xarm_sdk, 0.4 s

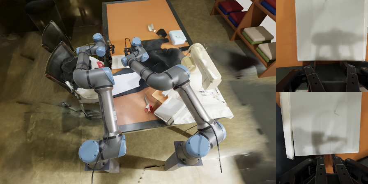R 885 44 17, 28 11 -95, 96 4 28, 15. L 882 268 18, 6 -20 -98, -100 -4 -5, 59. Camera -178 24 1074, 54 -1 -84, -4 -100 -2
right.set_servo_cartesian([884.6, 44.4, 17.3, 163.4, -5.5, 93.9])
right.set_gripper_position(150)
left.set_servo_cartesian([881.8, 268.3, 17.7, -177.2, -11.9, -88.0])
left.set_gripper_position(569)

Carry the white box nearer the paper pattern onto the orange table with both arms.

right.set_servo_cartesian([883.4, 48.6, 18.3, 163.5, -5.7, 94.2])
right.set_gripper_position(155)
left.set_servo_cartesian([881.5, 265.4, 17.0, -177.2, -12.1, -88.3])
left.set_gripper_position(562)
